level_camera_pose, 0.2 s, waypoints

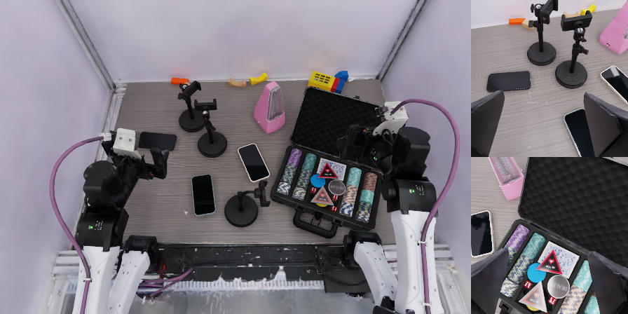R 302 675 431, -16 38 91, 99 11 13, 86. L -248 662 405, 22 16 96, 97 1 -23, 86. Camera 965, -3 87 50, 100 3 0
R575669358484538591599511513086 L438665351522516596597501477086

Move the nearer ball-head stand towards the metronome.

L440666354521516597598500479070
